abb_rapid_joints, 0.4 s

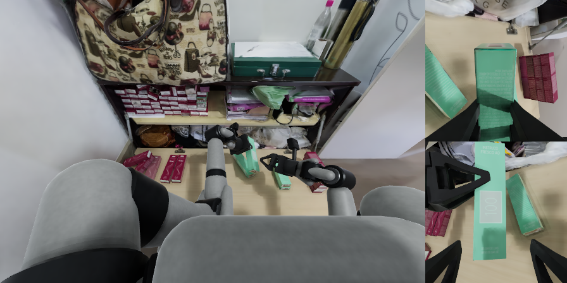R joints 30 16 21 -142 48 71 -10, 444 -173 202, 66 50 -56, 14 -82 -56, 69. L joints 7 -27 -6 -95 9 77 -10, 546 -114 177, 32 -72 -62, -14 -68 72, 24. Torso joints 11. Base. Camera 65 61 718, 70 0 -72, 0 -100 0
T_ROB_R: MoveAbsJ [30.1,16.3,21.2,-142.2,48.2,71.0,-9.5], vmax, fine, tool0;
T_ROB_R: g_MoveTo 69.3;
T_ROB_L: MoveAbsJ [7.1,-27.5,-5.8,-95.4,9.2,77.0,-10.0], vmax, fine, tool0;
T_ROB_L: g_MoveTo 23.7;
Set_torso [10.9];
Set_base [0.0,0.0,0.0];

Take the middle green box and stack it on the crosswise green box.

T_ROB_R: MoveAbsJ [31.2,18.0,22.4,-140.6,52.2,68.4,-11.8], vmax, fine, tool0;
T_ROB_R: g_MoveTo 69.9;
T_ROB_L: MoveAbsJ [5.7,-23.9,-5.5,-94.9,15.6,75.0,-11.0], vmax, fine, tool0;
T_ROB_L: g_MoveTo 18.3;
